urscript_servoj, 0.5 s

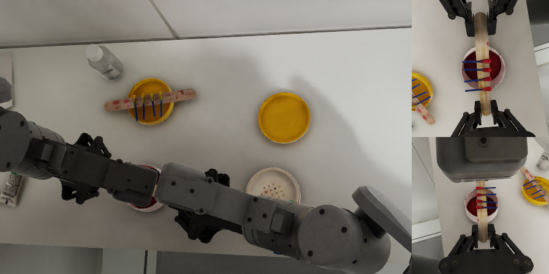R joints -17 47 -31 -126 11 22 31, 227 -2 42, 22 82 -53, 97 -26 1, 15. L joints -99 39 123 -126 -49 56 -27, 256 109 38, -1 -7 -100, -97 25 -1, 15. Camera 154 -199 715, 22 23 -95, 4 -97 -23
servoj([-0.2967, 0.8275, -0.5432, -2.1991, 0.1841, 0.3779, 0.5347]) # right
rq_move(201) # right
servoj([-1.7300, 0.6821, 2.1408, -2.2025, -0.8590, 0.9846, -0.4782]) # left
rq_move(201) # left

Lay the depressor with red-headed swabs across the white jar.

servoj([-0.2933, 0.8162, -0.5567, -2.1722, 0.1727, 0.3566, 0.5324]) # right
rq_move(218) # right
servoj([-1.7514, 0.6558, 2.1879, -2.1899, -0.8996, 0.9525, -0.4321]) # left
rq_move(215) # left
